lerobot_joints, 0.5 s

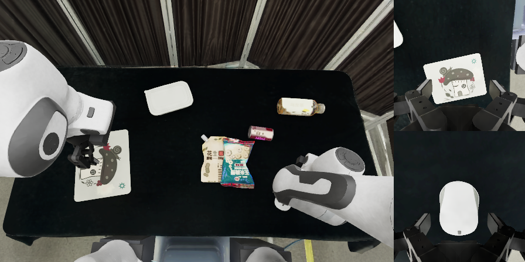R joints 16 -1 -36 -172 2 159 -43, 241 -335 30, -18 9 -98, -40 -91 -1, 85. L joints 0 -40 0 -154 0 112 46, 321 252 302, -4 1 -100, -100 2 4, 85. Camera 159 -7 853, 36 1 -93, 5 -100 1
{"right_j1.pos": 16.4, "right_j2.pos": -0.9, "right_j3.pos": -36.3, "right_j4.pos": -171.7, "right_j5.pos": 2.0, "right_j6.pos": 159.4, "right_j7.pos": -43.0, "right_grip.pos": 100, "left_j1.pos": -0.1, "left_j2.pos": -40.3, "left_j3.pos": -0.1, "left_j4.pos": -154.1, "left_j5.pos": 0.4, "left_j6.pos": 111.6, "left_j7.pos": 46.0, "left_grip.pos": 100}

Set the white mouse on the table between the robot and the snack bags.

{"right_j1.pos": 17.7, "right_j2.pos": 4.4, "right_j3.pos": -33.9, "right_j4.pos": -169.8, "right_j5.pos": 11.3, "right_j6.pos": 161.1, "right_j7.pos": -48.9, "right_grip.pos": 100, "left_j1.pos": -0.1, "left_j2.pos": -40.3, "left_j3.pos": -0.1, "left_j4.pos": -154.1, "left_j5.pos": 0.4, "left_j6.pos": 111.6, "left_j7.pos": 46.0, "left_grip.pos": 100}
